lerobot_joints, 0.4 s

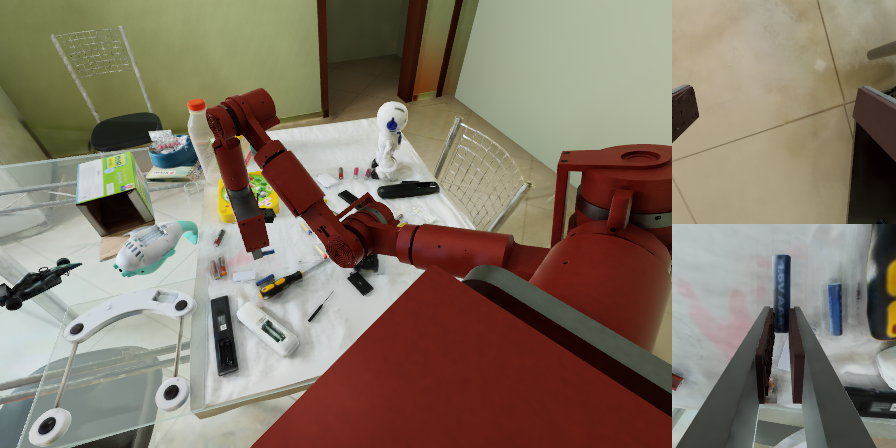R joints 160 -100 -86 -55 -10 124 113, 540 -236 54, 1 0 -100, -94 34 -1, 8. L joints -55 -82 105 -80 12 32 -26, 196 435 -409, 25 0 -97, 0 -100 0, 94. Torso joints 562. Base. Head -46 45. Camera 95 -42 585, 51 -50 -70, -71 -71 -1
{"right_j1.pos": 159.7, "right_j2.pos": -100.4, "right_j3.pos": -85.6, "right_j4.pos": -55.2, "right_j5.pos": -9.7, "right_j6.pos": 124.0, "right_j7.pos": 112.8, "right_grip.pos": 9, "left_j1.pos": -55.4, "left_j2.pos": -82.4, "left_j3.pos": 105.1, "left_j4.pos": -79.8, "left_j5.pos": 12.4, "left_j6.pos": 31.5, "left_j7.pos": -26.0, "left_grip.pos": 100, "t1.pos": 561.8, "forward.pos": 0.0, "left.pos": 0.0, "turn_left.pos": 0.0, "pan.pos": -45.8, "tilt.pos": 44.6}

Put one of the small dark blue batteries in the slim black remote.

{"right_j1.pos": 159.6, "right_j2.pos": -102.8, "right_j3.pos": -93.0, "right_j4.pos": -56.7, "right_j5.pos": -2.0, "right_j6.pos": 125.3, "right_j7.pos": 103.4, "right_grip.pos": 0, "left_j1.pos": -55.4, "left_j2.pos": -82.4, "left_j3.pos": 105.1, "left_j4.pos": -79.8, "left_j5.pos": 12.4, "left_j6.pos": 31.5, "left_j7.pos": -26.0, "left_grip.pos": 100, "t1.pos": 561.8, "forward.pos": 0.0, "left.pos": 0.0, "turn_left.pos": 0.0, "pan.pos": -45.8, "tilt.pos": 44.6}
